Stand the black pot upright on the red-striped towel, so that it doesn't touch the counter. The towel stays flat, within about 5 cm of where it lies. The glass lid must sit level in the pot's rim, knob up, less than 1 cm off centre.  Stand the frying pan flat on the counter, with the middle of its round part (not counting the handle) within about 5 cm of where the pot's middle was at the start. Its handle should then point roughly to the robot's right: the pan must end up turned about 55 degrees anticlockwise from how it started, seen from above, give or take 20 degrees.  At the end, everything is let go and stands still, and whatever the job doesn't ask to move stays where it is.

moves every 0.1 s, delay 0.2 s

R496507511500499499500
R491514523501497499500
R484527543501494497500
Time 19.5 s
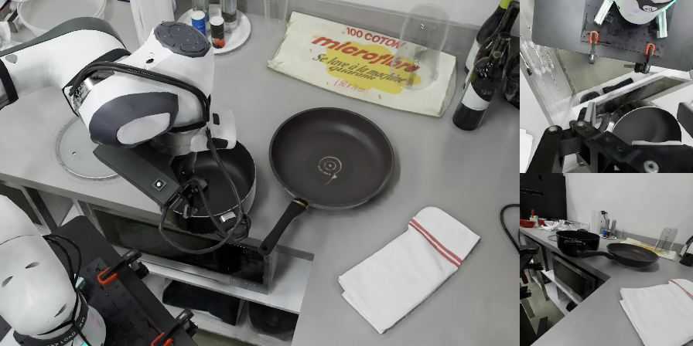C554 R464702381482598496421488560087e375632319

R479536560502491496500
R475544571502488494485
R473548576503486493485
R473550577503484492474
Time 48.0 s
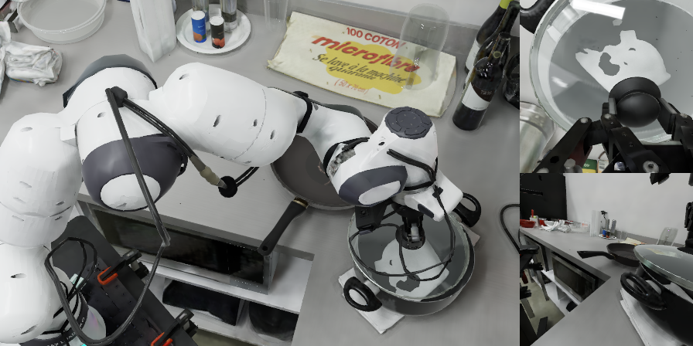C554 R580749392524597499504500600047e459638367

R516495505
R515495505
R513496504
R509498503
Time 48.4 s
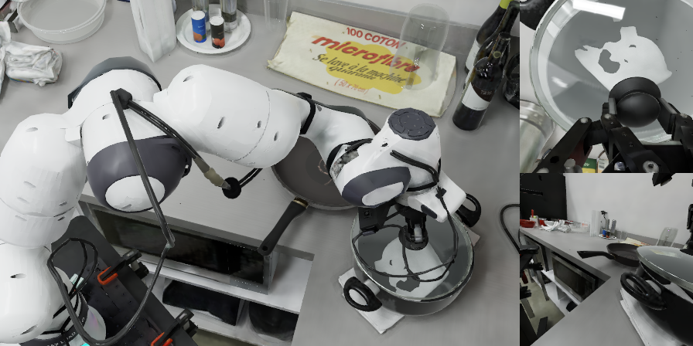C554 R582749392524597499504500600047e461639367

R505500502
R502500501
hold
hold
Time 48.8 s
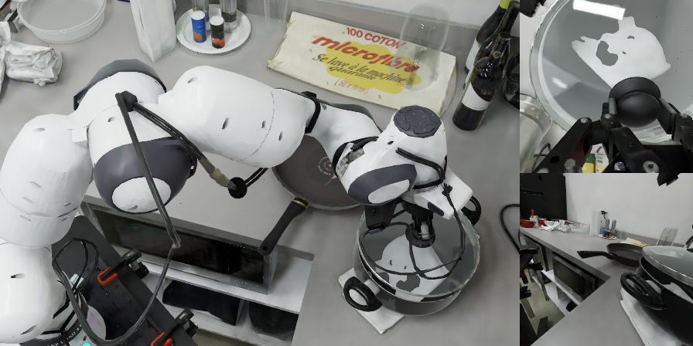C554 R585748393526597499504500600047e462641368

R498499500
R498499500
R499505499
R499509499
R500513499
R500512499
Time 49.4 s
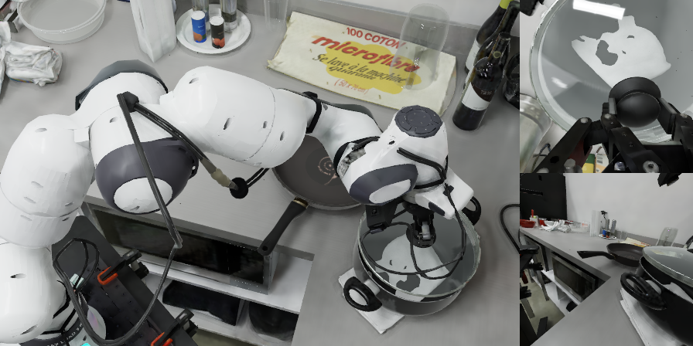C554 R585749393525597499504500600047e462641368

R501510499
R502509499
R503508500
R504508500
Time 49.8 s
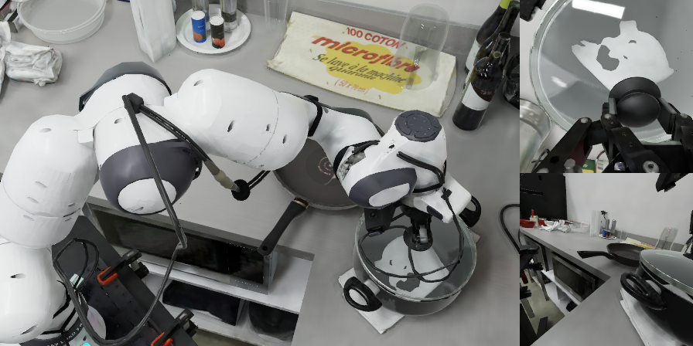C554 R584752393524597499504500600047e463642368

R504509500
R505509500
R505507500500500497490
R505504500500500497490
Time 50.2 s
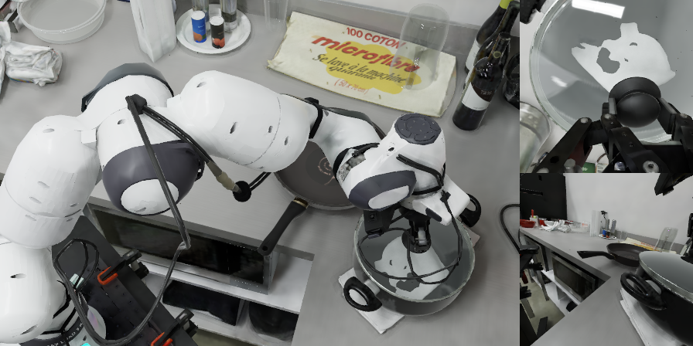C554 R584754393523597499504501600047e464643368

R504504500
R504504500
R504504500
R504504500
R503504500
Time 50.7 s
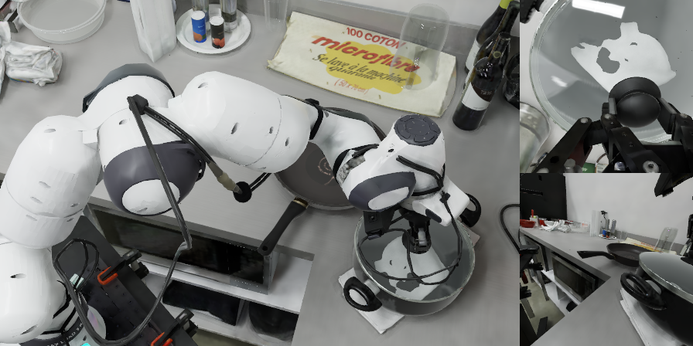C554 R584754393524597499504500600047e464643368

R501503499
R499502499
R498502499
R498502499
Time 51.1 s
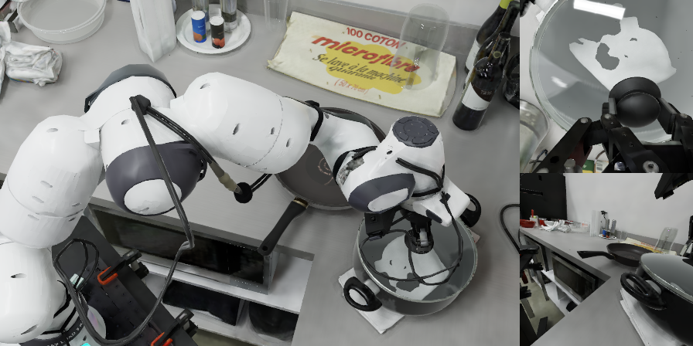C554 R586755393526597499504500600047e465644369

R497502499
R497502499
R497502499
R497502499
R497502499
R497502499
R497502499
R497502499
R497502499
R497502499
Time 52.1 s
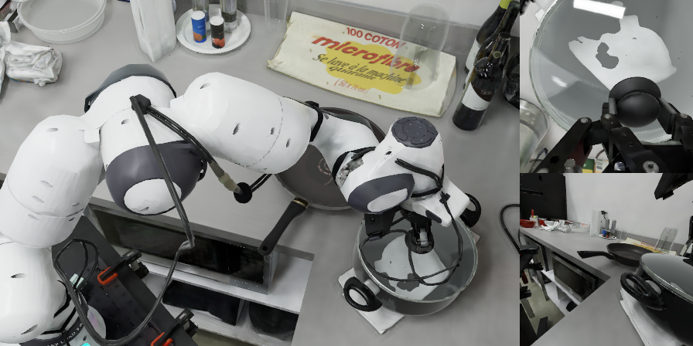C554 R586755393526596499504500600047e465644369

R497502499
R497502499
R497502499500500501516
R498502499500500501516
R498502499500500501516
R499500499500500501511
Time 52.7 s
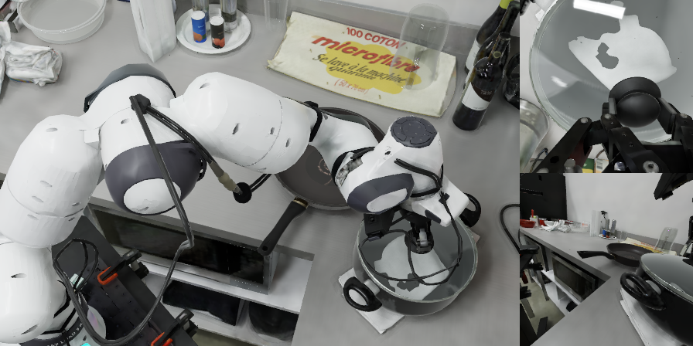C554 R586755393527596499504500600047e464644369

R503495501
R505494501
R505494501
R505494501
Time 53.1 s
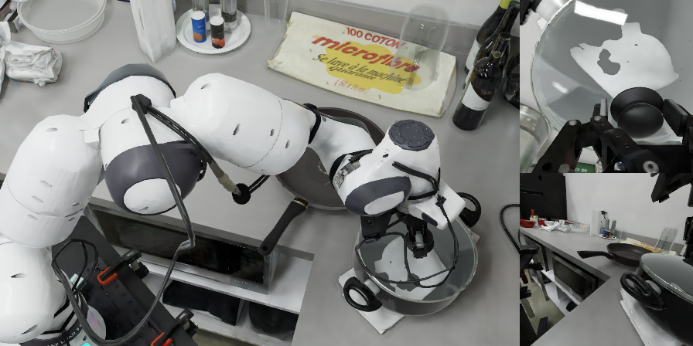C554 R584757393525597498504501600063e464644369

R504496501
R502498500
hold
hold
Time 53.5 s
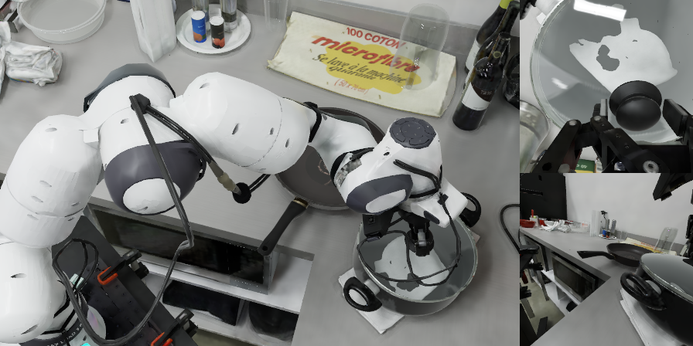C554 R585755393526597499504500600063e464643369

R496487500
R492473501
R474458509502502500500
R457449517504505500500
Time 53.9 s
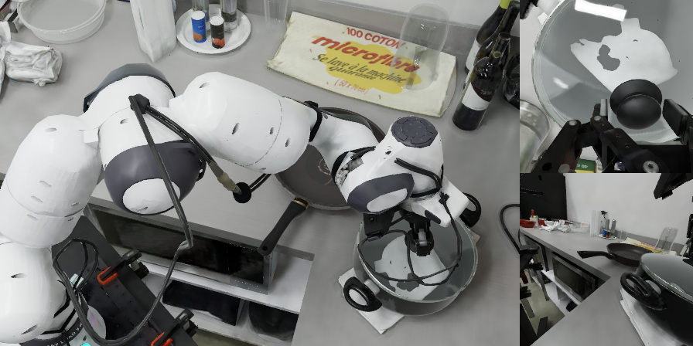C554 R585754393526597498504501600063e463642369

R434466532508512501500
R416488542512518503500
R406510548516524504500
R406523548518528503500
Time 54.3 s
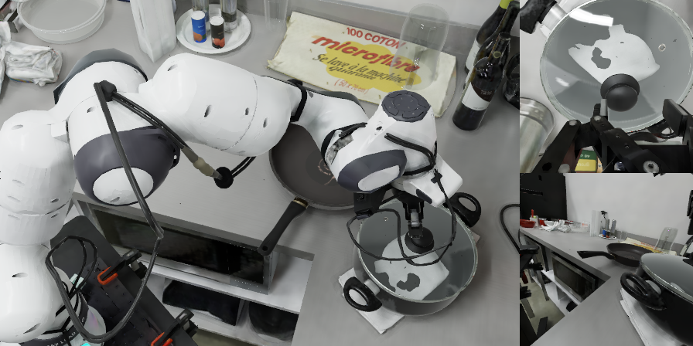C554 R577742398526597500511497599063e455635368

R409527546520530502492
R412526543520532502492
R413524543520532502488
R414523542519531501494
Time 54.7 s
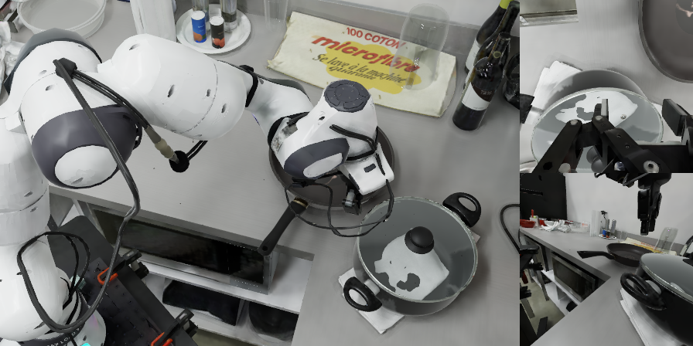C554 R553748414522597510537482591058e444628368

R419526542517527501490
R424530541515524501495
R442534533510517500500
R458537526506511499500
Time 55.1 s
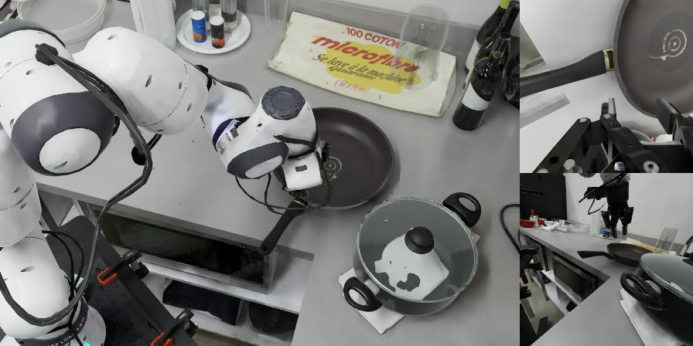C554 R529756429523595520562469573046e437626370

R479536517503507498500
R494535512502504498500
R502526506502503498500
R505516503502503498500
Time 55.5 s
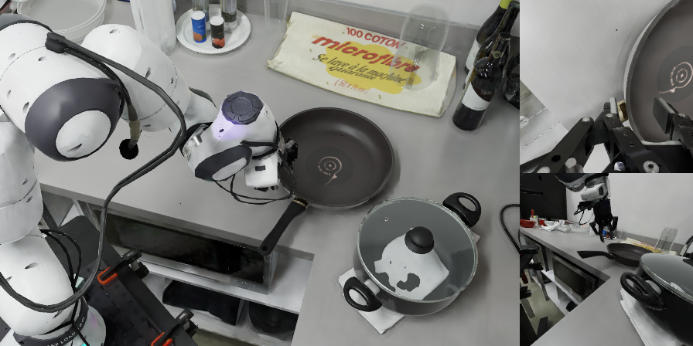C554 R515766438524594523568466565044e436627375

R507507502502503498500
R507502502502502498500
R506501501502502498500
R505501501
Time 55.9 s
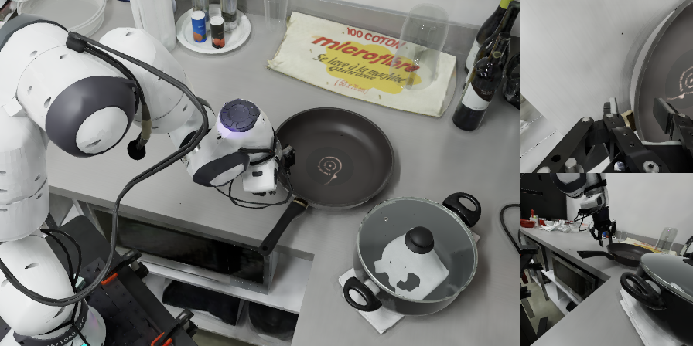C554 R515771439525594523569466564044e440629378

R504502500
R502503500
R501502500
hold
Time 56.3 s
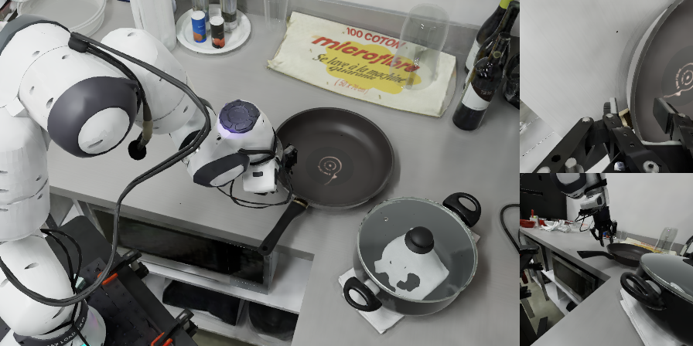C554 R516771439526593524570464562044e440630378

hold
hold
hold
hold
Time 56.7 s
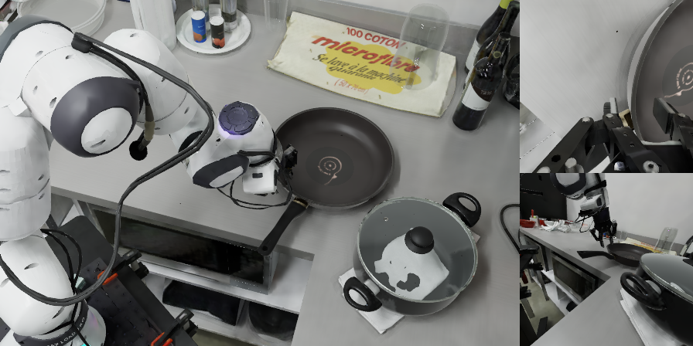C554 R516771439527593524570464562044e441630379

hold
R503510504
R506521507
R509531511499500500495
